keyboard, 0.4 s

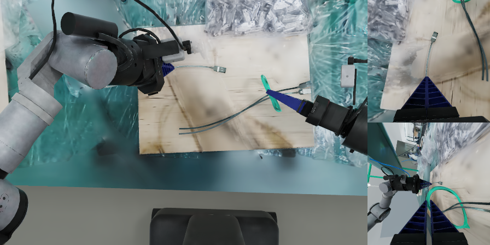R 121 773 85, -86 17 47, 25 96 11, 9. L -94 835 149, 50 86 10, 19 0 -98, 2. Camera 856, -8 100 3, 100 8 0

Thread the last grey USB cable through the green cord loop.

R> x9 L> d29 r25 s43 i2 q11 l5 x2
